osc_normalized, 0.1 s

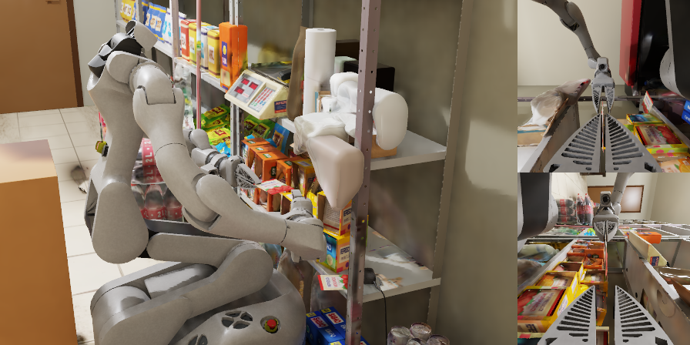R 418 -122 220, 33 94 -1, 1 1 100, 30. L 356 30 219, 22 -98 0, 1 0 -100, 4. Camera -303 -1646 915, 35 87 -34, 93 -37 0

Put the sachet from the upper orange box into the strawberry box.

[-0.019, 0.031, -0.001, -0.004, -0.001, 0.037, 0.50, 0.000, 0.000, 0.000, 0.000, 0.000, 0.000, 0.96]
